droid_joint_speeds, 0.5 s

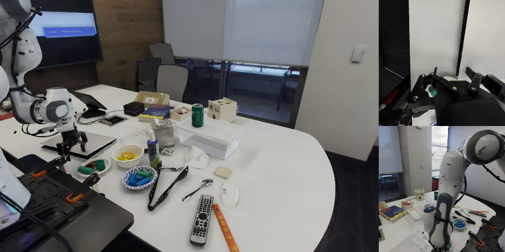R joints 45 45 -3 -132 15 174 106, 364 292 38, -2 -3 -100, 98 19 -3, 88. Camera -72 -651 614, 76 48 -43, 53 -85 -2

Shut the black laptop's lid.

[0.00, 0.09, 0.00, 0.05, -0.01, 0.04, 0.01, 0.00]
